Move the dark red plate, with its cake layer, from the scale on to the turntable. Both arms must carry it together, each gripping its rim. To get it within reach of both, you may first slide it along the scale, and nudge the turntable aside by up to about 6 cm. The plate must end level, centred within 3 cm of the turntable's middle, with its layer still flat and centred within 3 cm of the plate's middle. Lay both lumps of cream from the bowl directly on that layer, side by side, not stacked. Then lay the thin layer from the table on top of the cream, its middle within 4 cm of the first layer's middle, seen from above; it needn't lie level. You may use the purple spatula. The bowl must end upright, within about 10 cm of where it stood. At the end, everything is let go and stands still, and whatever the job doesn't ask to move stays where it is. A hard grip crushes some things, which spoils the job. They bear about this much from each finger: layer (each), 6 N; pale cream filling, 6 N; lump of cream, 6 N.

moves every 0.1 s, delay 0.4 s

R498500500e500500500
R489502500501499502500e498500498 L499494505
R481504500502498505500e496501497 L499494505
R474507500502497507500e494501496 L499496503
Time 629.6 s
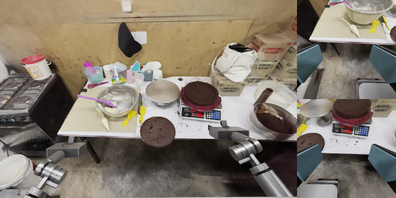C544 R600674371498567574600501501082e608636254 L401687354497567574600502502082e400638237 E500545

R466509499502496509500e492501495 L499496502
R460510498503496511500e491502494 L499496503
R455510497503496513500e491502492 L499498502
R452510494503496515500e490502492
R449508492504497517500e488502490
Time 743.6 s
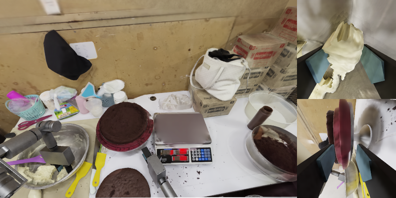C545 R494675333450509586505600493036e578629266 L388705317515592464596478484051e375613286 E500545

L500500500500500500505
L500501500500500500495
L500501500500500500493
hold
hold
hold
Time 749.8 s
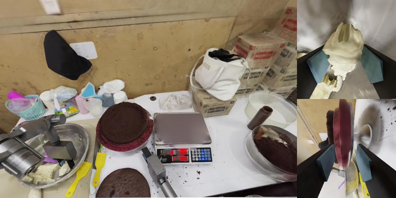C545 R494675333450509586505600493036e578629267 L388704324515592463596478485049e388602300 E500545

hold
hold
L499501502503500501500
L498502504506501502500
R498497499 L498499502506501502500
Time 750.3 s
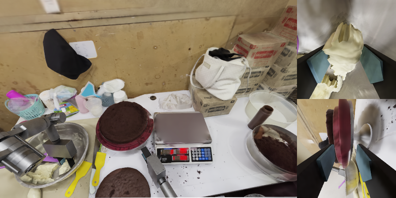C545 R494674333450509586505600493036e578628267 L388703325515592463596478484049e387602299 E500545

Re506505503 L498499501505501502500e461533463
R499502499e507510504 L495503499505501502500e470528471
R501507500 L496504501505501502500
R500504500 L498502501505500502500
R503502503 L499502500503500501500
R503501502 L498501501503501501500
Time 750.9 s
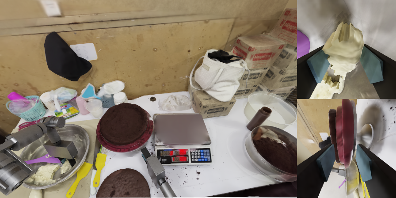C544 R491675335450509586505600493036e575627267 L385705329511596473597483481049e377608292 E500545

R502501501 L498501502504501501500
L498502502504500501500
L498502502504500502500
L498501502504501502500
L499502501504501501500
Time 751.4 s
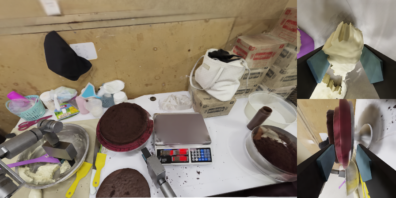C544 R491675334450509586505600493036e574627267 L384704330509598480597487479049e372612285 E500545

L499502501503500501500
L498502501503500501500
L499502501
hold
hold
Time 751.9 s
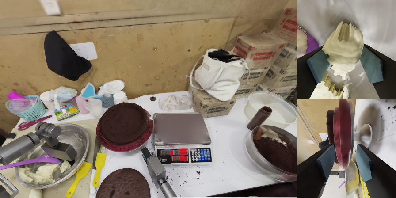C544 R491675334450509586505600493036e575627267 L383705331506599487597491478049e369614281 E500545

hold
hold
L500500500500500500512
L500500500500500500512
L500501500500500500505
hold
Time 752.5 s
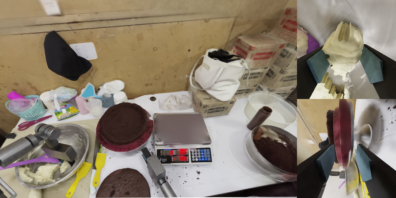C544 R491675334450509586505600493036e575627267 L383705331505599489597492477049e369614280 E500545

hold
hold
L500501499501500501500
L499502499502500501500
L499503498502500500500
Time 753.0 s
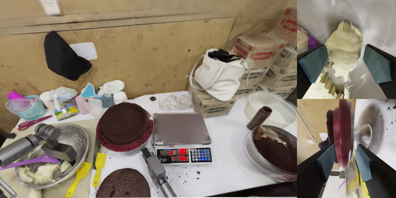C544 R491675334450509586505600493036e575627267 L383705331506599489597492477061e368615279 E500545

L499502498502500500500
L500502498502500501500
L500502498502500501500
L500502498502500500500
L499503498502500501500
L499503498503500501500
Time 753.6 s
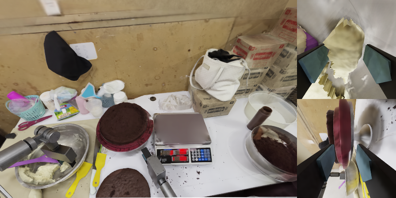C544 R491675334450509586505600493036e575627267 L383706331504600492597494477061e367616277 E500545

L500502498
L500501498
hold
hold
hold
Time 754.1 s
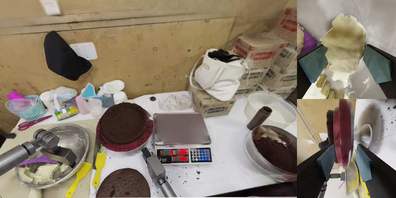C544 R491675334450509586505600493036e575627267 L383708329503600496597496476061e366617274 E500545

hold
L500501501501500500494
L500501502501500500494
L500500502
L501500503
L501500503
L500501502
hold
